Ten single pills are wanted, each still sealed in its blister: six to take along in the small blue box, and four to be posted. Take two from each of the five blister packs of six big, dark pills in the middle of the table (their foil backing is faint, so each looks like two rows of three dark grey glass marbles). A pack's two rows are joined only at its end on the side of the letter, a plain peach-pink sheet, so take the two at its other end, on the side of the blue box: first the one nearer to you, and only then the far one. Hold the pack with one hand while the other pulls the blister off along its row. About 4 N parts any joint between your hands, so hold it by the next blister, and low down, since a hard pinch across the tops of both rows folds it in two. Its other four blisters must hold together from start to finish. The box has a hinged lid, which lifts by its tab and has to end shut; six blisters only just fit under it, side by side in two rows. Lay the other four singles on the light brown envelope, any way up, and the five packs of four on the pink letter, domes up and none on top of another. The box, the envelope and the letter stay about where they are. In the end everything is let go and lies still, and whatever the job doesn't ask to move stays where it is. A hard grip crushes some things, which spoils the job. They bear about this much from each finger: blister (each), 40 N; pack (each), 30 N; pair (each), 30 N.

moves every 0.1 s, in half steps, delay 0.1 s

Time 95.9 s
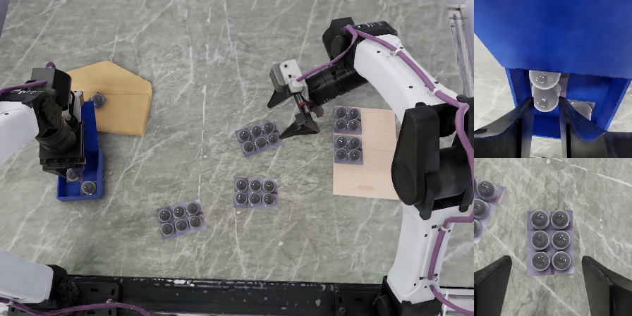C570 R519686334419552473466496594067 L417700312487599509599513508022

R455514496490502501500 L500500484493500501500
R457512502494502502500 L500500484493500501500
R466514500 L500500484493500501500
R476516499 L501500486494500499500
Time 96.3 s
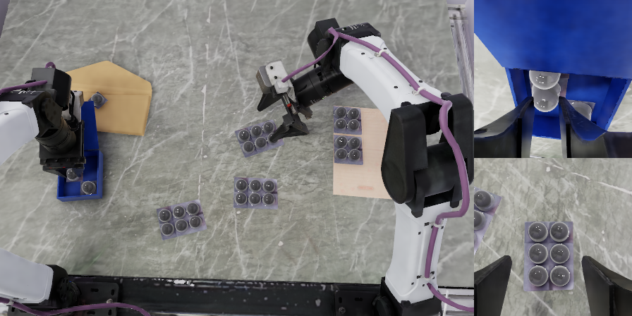C570 R514688334420552471465499594067 L417700312487599509599513508022

R483516498 L501500489
R485514494495502504500 L501500489
R485514494495502504500 L501500489
R485512494495500504500 L499500490
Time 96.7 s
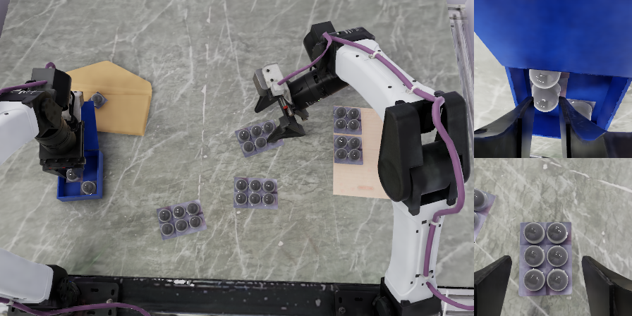C570 R514692334420552472466498594067 L417700312487599508599513508022

R485512494 L501500494
R485510494495500504500 L501500494
R485504494
R485498494
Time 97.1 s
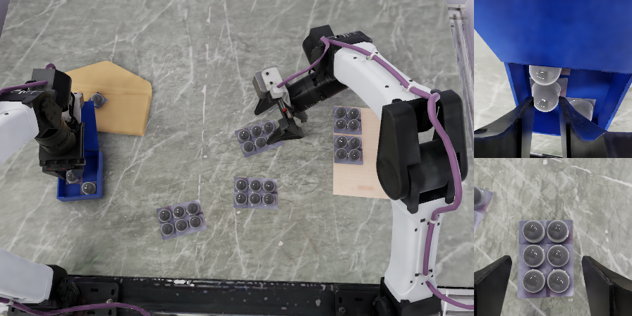C570 R514694335420552471466499594067 L417700311487599507599513508022

R485496494
R485496492
R486496493495500504500
R488494492
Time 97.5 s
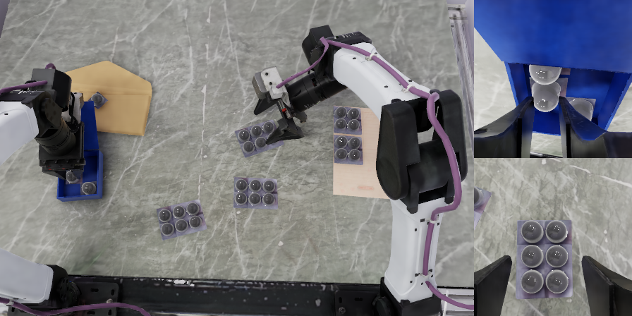C570 R513694335420552471466499594067 L417700311487599507599513508022

R491494495
R494494499
R497496500
hold
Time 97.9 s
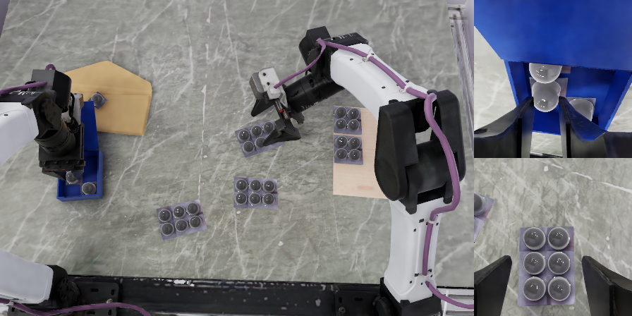C570 R512694334419551471466500594067 L417700311487599507599513508022

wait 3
L499500506
L499498508
L499498511
L499498514
L499498514
L499498514
L499498514
L499498514
L499498514
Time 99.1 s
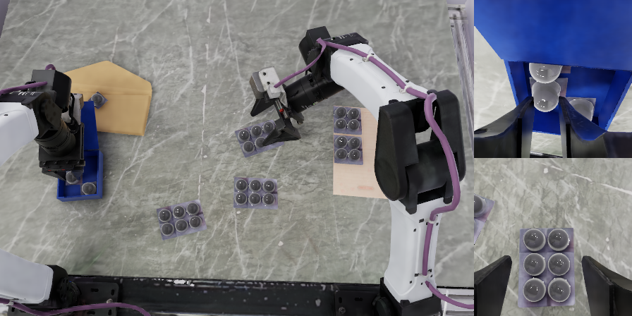C570 R512693334419550471466500594067 L417700311487599507599513508022

L499498511
L499500506
hold
hold
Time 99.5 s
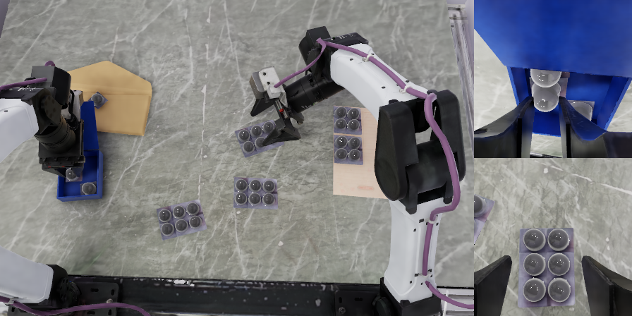C570 R512693334419550471466500594067 L417700312487599507599513508022

hold
hold
hold
R503514500 L500500500500500500514
R503528497500498500500 L500500500500500500508
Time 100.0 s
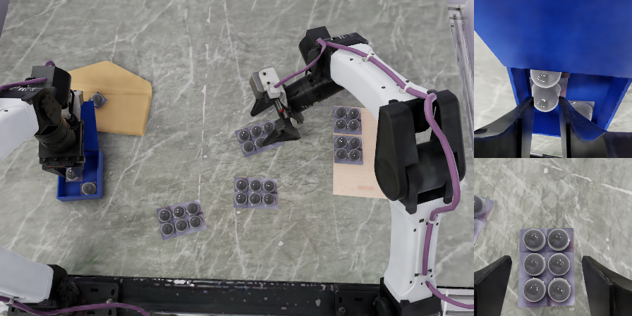C570 R512694334419550471466500594067 L417700312487599507599513508023

R503540497 L500500500500500500506
R503548500500496500500
R503546500 L500490500
R503538503 L500478500
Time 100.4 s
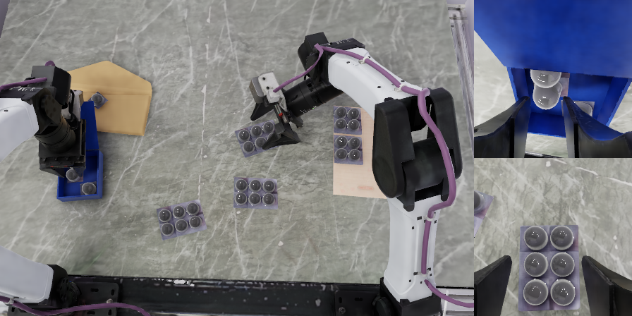C570 R512698333419550469465501594067 L417700313487599507599513508030

R503526503 L500456500
R501518504 L502438499
R503514503 L502418496
R501512502 L501402494
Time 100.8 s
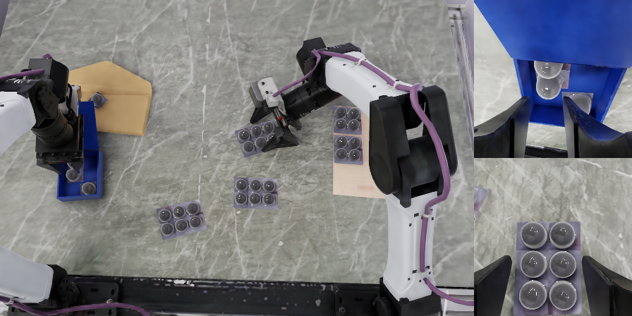C570 R512701333419550469465501594067 L417695314487599506599513508030

R501510502 L501408489
R503510500 L500438484
R503508500 L500468479
R503508500 L502486480
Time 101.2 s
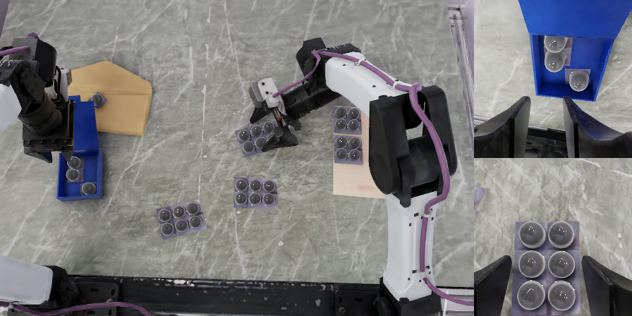C570 R512702333419550469465500594067 L417684315486599508599513508030

R503508500 L501490489
R503504500500500500495 L502490493
R503502500502500499495 L502490496
R501500502502500499490 L500492497
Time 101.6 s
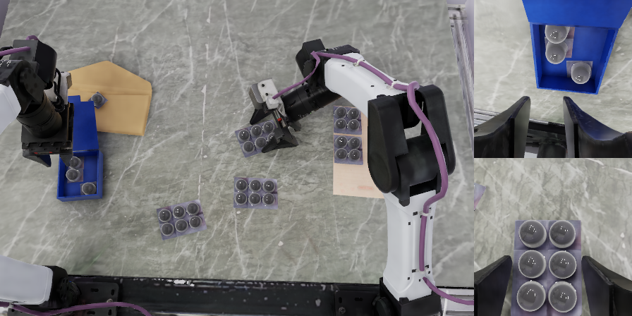C570 R512703333419550469464500593063 L417684313486599505599513508030

R501500502502500499490 L502492499
R501498502502500499490 L502496499
R501498502502500499490
R501498502500500500490
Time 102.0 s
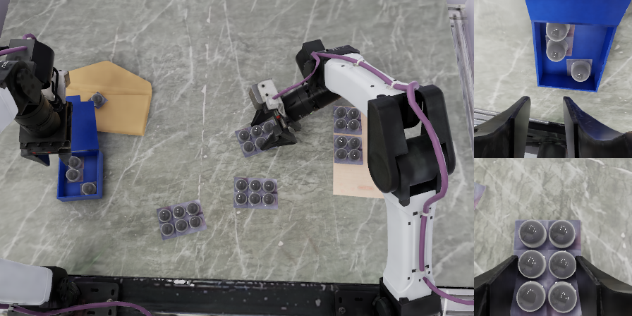C570 R512703333419550469464500593052 L417682313486599507599513508030

R501498502500500500490 L500504497
R501498502500500500490
R500498500500500500495
R501498502500500500495
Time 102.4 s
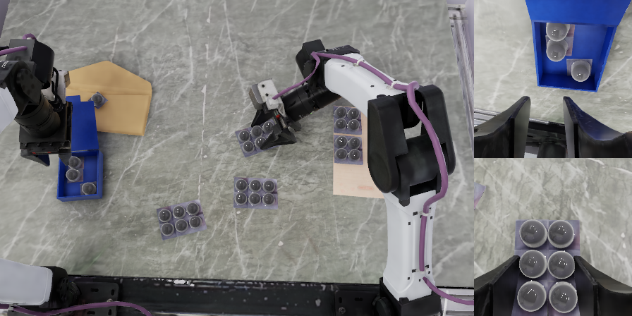C570 R512703333419550469464500593050 L417682313486599507599513508030

R500498500500500500495
R501498502500500500505
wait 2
R500476500
R497452500
R492430499500514500500
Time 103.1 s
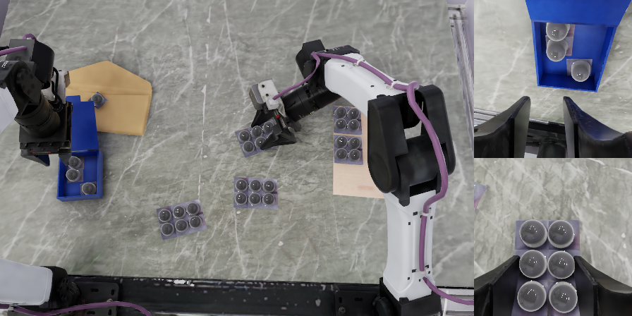C570 R512703333419550468464501593050 L417682313486599507599513508030

R483410501503528500500
R470406499504544499500
R453408503507554502500
R435428510508558504500 L517500511500486497507
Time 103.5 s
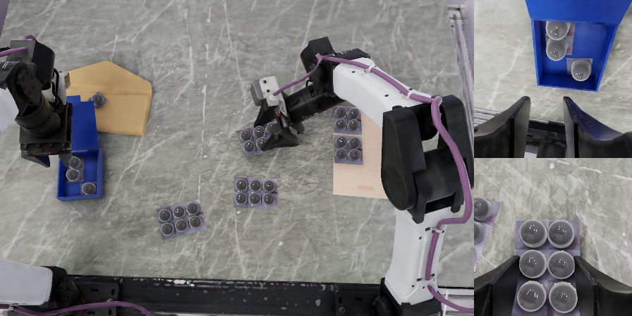C570 R511695330417551477475504597050 L417682313486599507599513508030

R429446518505562503500 L532500520500474497507
R425458526507566505500 L548498530501460494506
R426458530509570505500 L562496540501454494500
R425454532511572507500 L570494543502448493500
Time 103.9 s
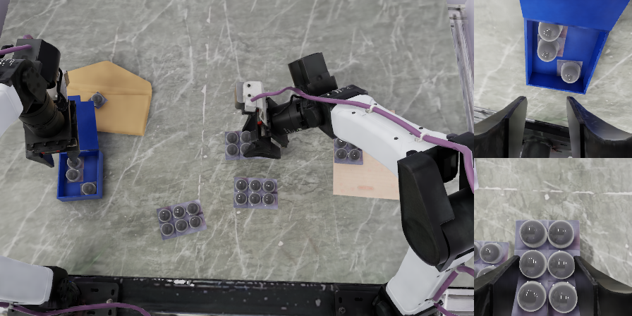C570 R503691325416554496499505600050 L420683314487599505597512520037

R425446534513572510500 L570492540501444492500
R426446536515574511500 L571492535501442492500
R430448535516574513500 L571492532501442492500
R430450532516576513500 L574494529499442493500
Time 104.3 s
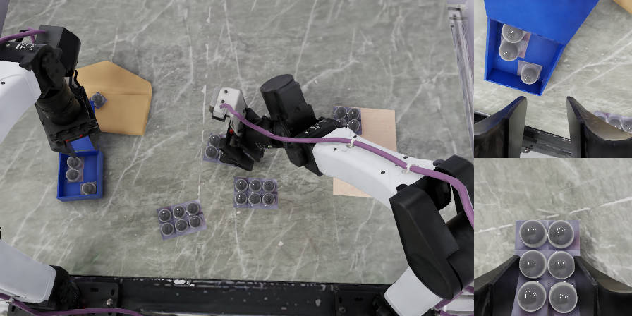C570 R493691324421558518525504597050 L430683320489599504590508544037

R433448532517576514500 L576494528498444491500
R435448531518578516500 L577494527498442491500
R439450530518578516500 L575496524498442491500
R439456530517578517500 L576494520499442493500
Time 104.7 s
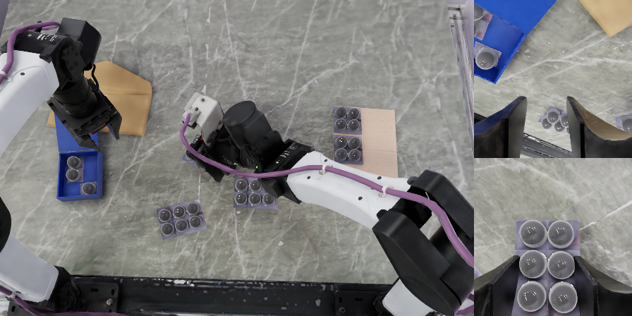C570 R483691322431560540550500586050 L440682323492600503576504565037

R438462531517580517500 L576496520499442493500
R436470535515580518500 L578498515499442493500
R440478532515580518500 L578500515498442491500
R459502532514568517500 L577504511498442491500
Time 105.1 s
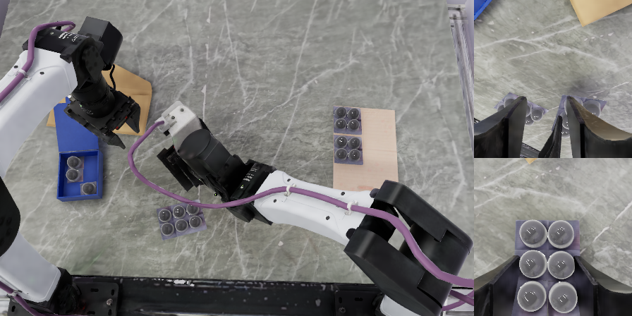C570 R474692321445558560572496569050 L451682325495600502556501583037

R478522529513556515500 L576508512499442493500
R493516529512542514500 L557506512501456494500
R494504531511532517500 L544522512500470497500
R483482530515522521500 L532538510499482498500
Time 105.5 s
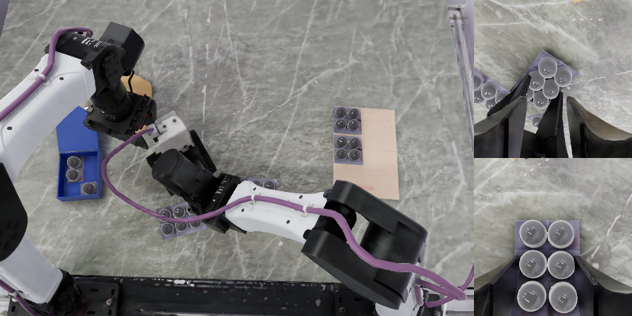C570 R472701321460560570584493554050 L460682326498600501535500594037

R478474526515516524500 L526548507497490500500
R478476524515514521500 L523548499
R478482521514512520500 L517544499
R481486518513512518500 L513538500
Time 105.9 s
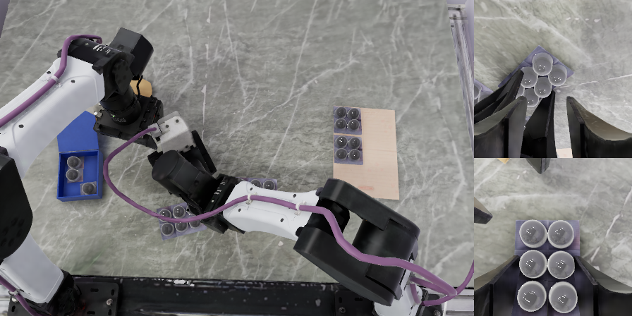C570 R472702323462558572586494551050 L463686327498600502529499596037

R483490517511512517500 L509538498
R486490514511510517500 L507536496
R487488513510510515500 L507536496
R491488511509510514500 L507536496
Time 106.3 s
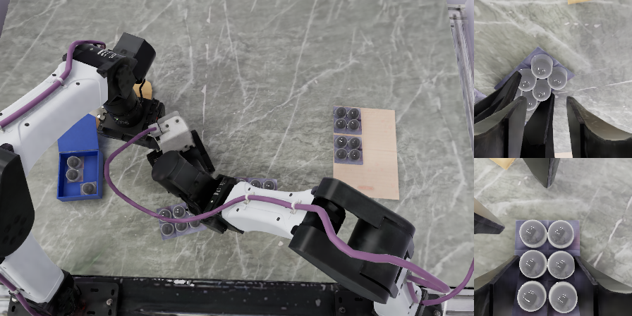C570 R471702323461556573587496550050 L463689327498600502528498596037

R492488509507510512500 L506536495
R493488511509510511500 L506532495
R493488511509510511500 L506526495
R492488509509508511500 L506520495
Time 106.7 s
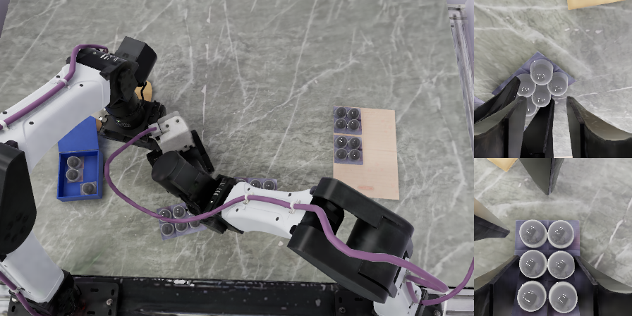C570 R470702324461555574587496549050 L463692327498600502528498596037

R494488508506506510500 L506518492496504501500
R494488508505504509500 L505518491494504502500
R494488505502502506500 L505518491494504502500
R495490504 L505516493496504501500
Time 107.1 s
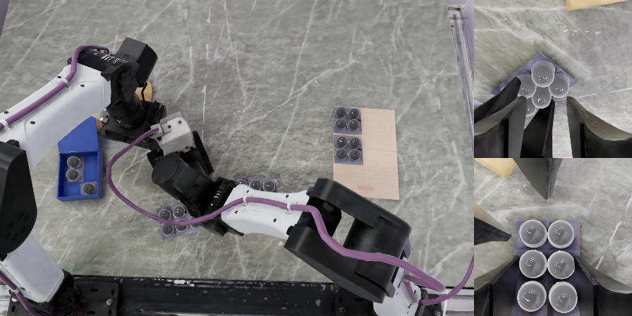C570 R470702325461552576589498546050 L464693327498600502528498596037

R498496501 L503510495
R498496501
R498496501
R498496501
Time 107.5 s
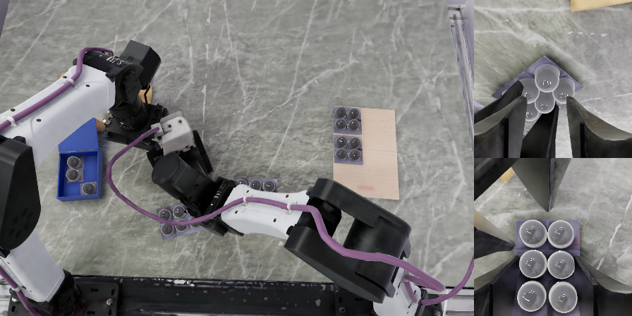C570 R470701325461551577589498546050 L464694327498600501529500596037

R498496501
R498496501
R498496501
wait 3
L500514500
R497496500 L503530500500498500500
R497496500 L503542500
R497496500 L503546503
R497496500 L502534506
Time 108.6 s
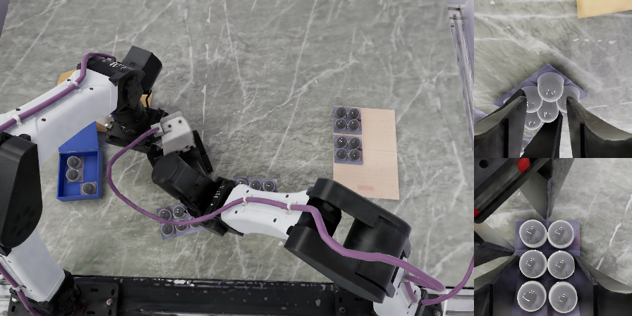C570 R470702325462552576589498546050 L464699326498600500530501595037

R497496500 L502522509
R496494501 L502512506
R497494503 L502506506
R498494501 L500504503
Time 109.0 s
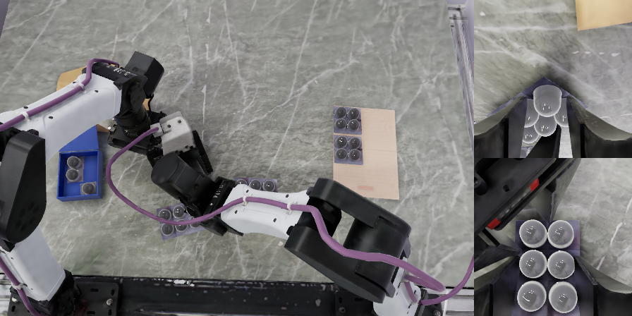C570 R470702325461552576589498546050 L464702326498600501530500595037

R498496501 L500502503
hold
R498496501
L498502501498498501494
L498500501498498501494
R498496501 L500498503500498500488
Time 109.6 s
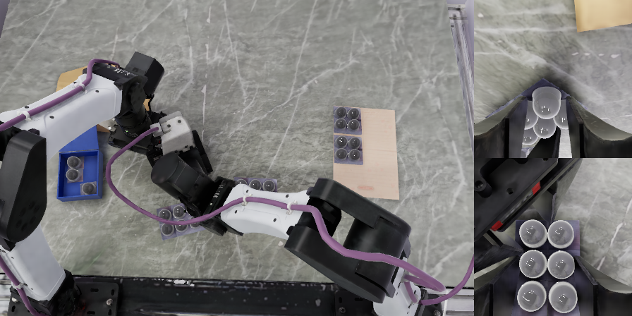C570 R470702325461552576589498546050 L464702326498600500530500595034

L500496503500498500488
R498496501 L500496503500498500488
L500496503500498500488
R498496501 L500496503500498500489
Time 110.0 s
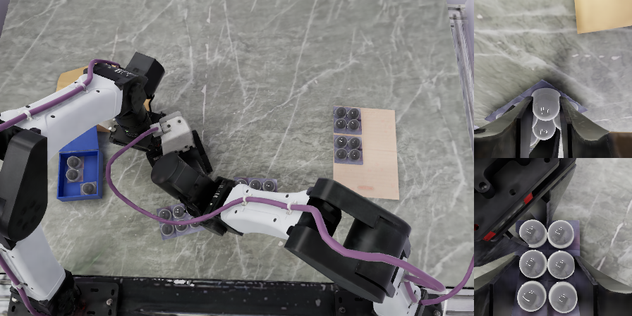C570 R470702324461552576589498546050 L464703326498600500530500595024

L501496502500498500494
L500496500500500500494
L500496503500500500494
L500496503500500500504
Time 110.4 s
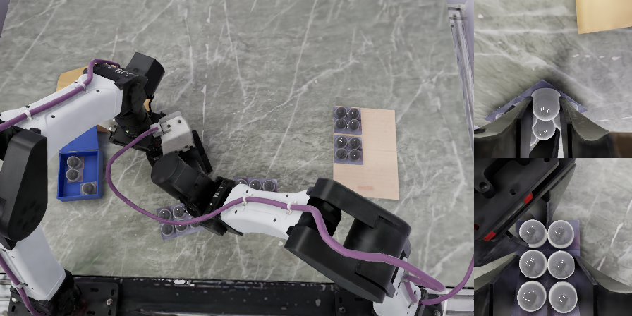C570 R470702325461552576589498546050 L464703326498600500529500596023

L498496507
L495496512
L491496521
L489496527
L487494534
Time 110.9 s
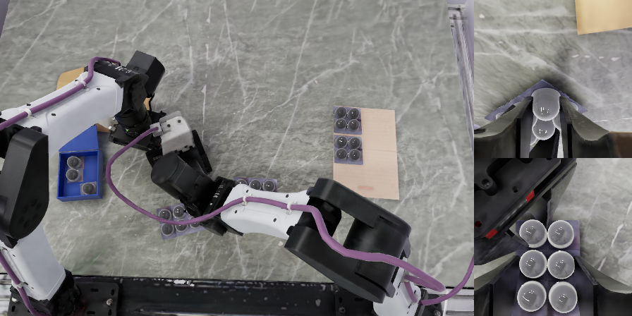C570 R469701325461552576589499546050 L464702327497600498529502596024

L485492541
R503502497 L480472548507504499500
R505504496 L477454553510506499500
R506508495 L470440564514520501500
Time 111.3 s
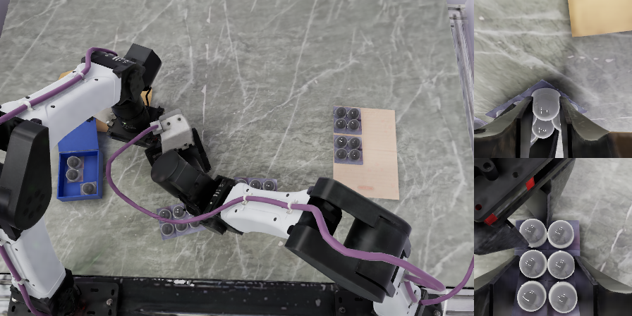C570 R468699326460549577589500546050 L463700328498600494530506595024

R511518491496500493500 L464434569517534502500
R517534486494498490500 L455440577517546502500
R514538486493498488500 L451450572514554504500
R509530489495498494500 L440472553505558509500
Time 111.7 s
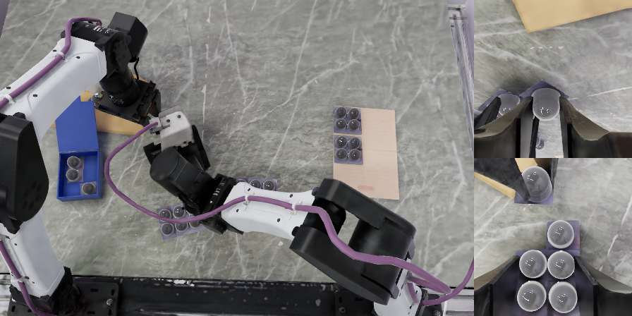C570 R469698326461549578589500545050 L460690339500600502540498592024

R505522493 L434484542499560511500
R502516496 L428490542499562511500
R499512498 L426490546502562512500
R497506500 L425500544503564510500
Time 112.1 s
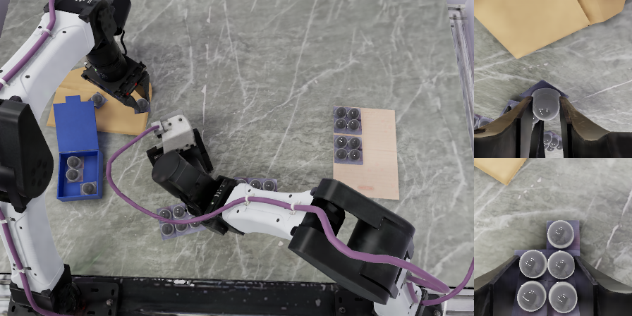C570 R470701325462552576589498546050 L451686348499600504563497578024

R496500501 L424508543503564510500
R494494502 L427528538503558510500
R494492502 L436538533503550510500
R495492504 L447540526505542509500
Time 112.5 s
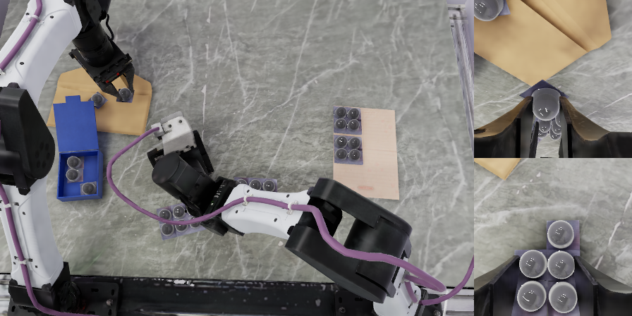C570 R470702325462552576589498546050 L443688352499600504578499562024

R497494503 L462538526508530506500
R498496501 L471534527511520504500
L476534525511514504500
L477538516507510505500
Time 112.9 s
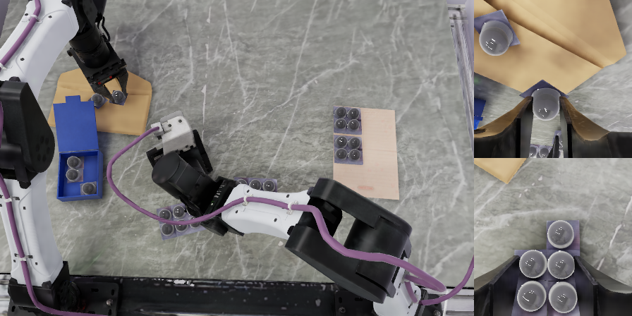C570 R470701325461551577589499546050 L439692354498600504585499552024

L479540510504508505500
L481540508504506505500
L481540508504504505500
L481538508504504505500
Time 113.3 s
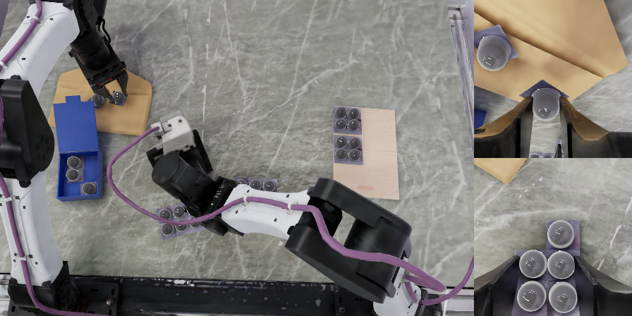C570 R470701325461551577589499546050 L438695355499600505586499550024

L484534508504504505500
L482530507504504505500
L484524506502504506500
L484522506502504506500
